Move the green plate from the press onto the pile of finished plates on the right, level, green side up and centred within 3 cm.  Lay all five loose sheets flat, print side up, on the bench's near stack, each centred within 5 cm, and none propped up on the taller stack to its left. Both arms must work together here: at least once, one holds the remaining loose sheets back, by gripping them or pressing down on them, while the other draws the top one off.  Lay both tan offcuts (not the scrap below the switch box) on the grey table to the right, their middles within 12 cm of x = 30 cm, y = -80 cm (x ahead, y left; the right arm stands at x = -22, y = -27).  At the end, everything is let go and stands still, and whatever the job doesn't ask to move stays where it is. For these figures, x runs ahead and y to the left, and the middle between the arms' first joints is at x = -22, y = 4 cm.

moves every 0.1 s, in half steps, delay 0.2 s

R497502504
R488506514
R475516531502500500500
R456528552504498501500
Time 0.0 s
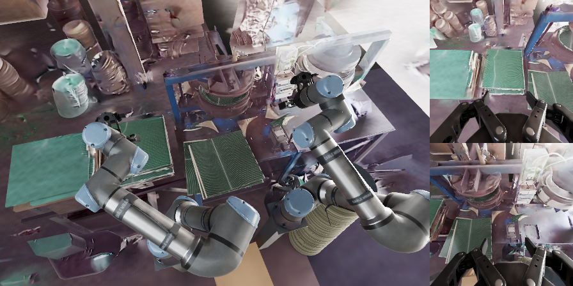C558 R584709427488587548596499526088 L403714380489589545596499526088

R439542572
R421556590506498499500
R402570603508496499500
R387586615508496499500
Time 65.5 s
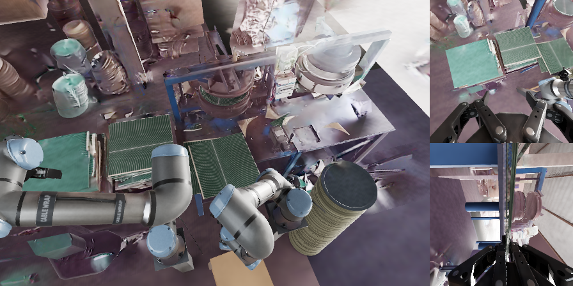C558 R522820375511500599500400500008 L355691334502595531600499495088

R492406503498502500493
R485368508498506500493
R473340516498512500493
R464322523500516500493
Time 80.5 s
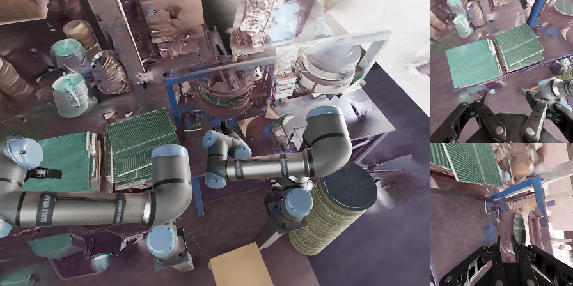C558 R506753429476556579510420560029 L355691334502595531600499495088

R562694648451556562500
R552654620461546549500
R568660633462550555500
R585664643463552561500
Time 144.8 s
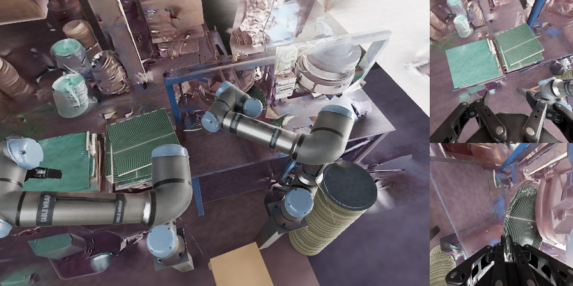C558 R536742439499586551500449586014 L355691334502595531600499495088

R537408398456516500490
R526436429470510500490
R516458456480508499490
R510478475490504501490
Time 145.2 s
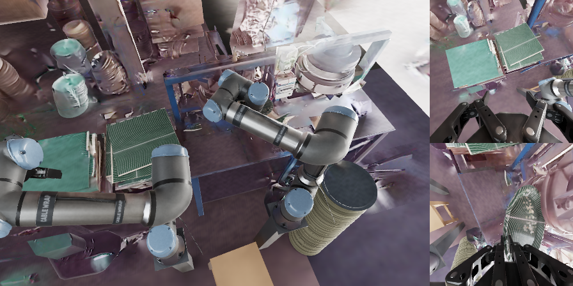C558 R541730425502595532506468595014 L355691334502595531600499495088

R506488489
R503494494
R502498498
hold
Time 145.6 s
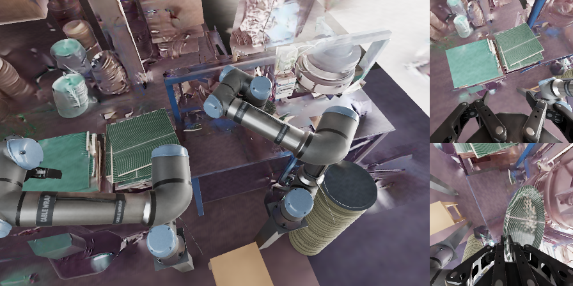C558 R542728422502596528508472596014 L355691334502595531600499495088

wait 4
R504502503500502500490
R512508512498510500490
R529518524496524497490
R549530541494542497490
R571544557493558495490
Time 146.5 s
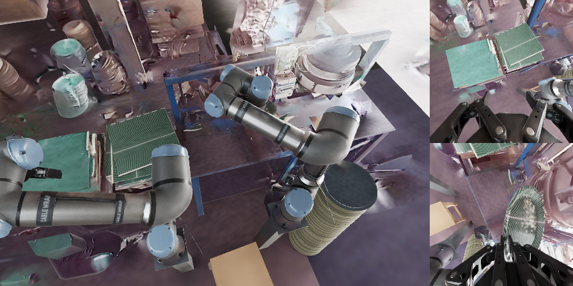C558 R544728423503596527512473595014 L355691334502595531600499495088

R597558570493576493490
R624570580491592491490
R651582586491608491490
R680592586490620488490
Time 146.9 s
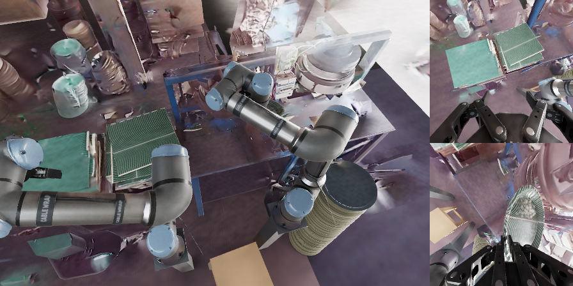C558 R554734431513597522539475589014 L355691334502595531600499495088

R707602582490632486490
R730612571490640484490
R683588548492610487490
R699594534492614485490
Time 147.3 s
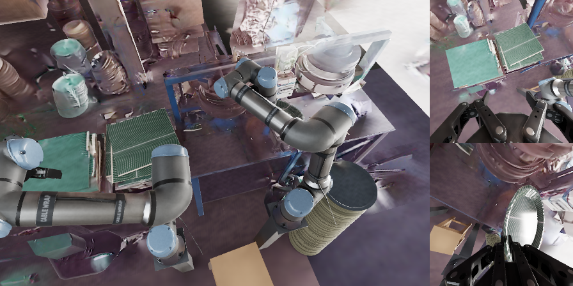C558 R578746442525596507578475558014 L355691334502595531600499495088

R716600519493620481490
R746612503491636477490
R699592496493608481490
R713598478491616479490
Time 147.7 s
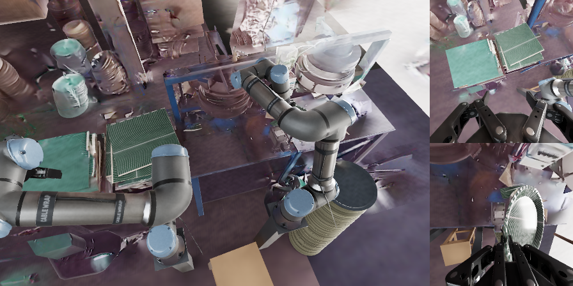C558 R599756445531595493593471521014 L355691334502595531600499495088

R722604457489620476490
R742614433488632472490
R692592440489604476490
R695596421488606474490
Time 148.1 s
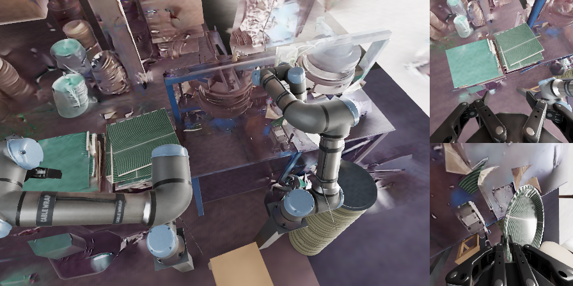C558 R630769441530591471587461469014 L355691334502595531600499495088

R694598402486608474490
R699604381484614469490
R656582401487590476490
R647582390485588476490
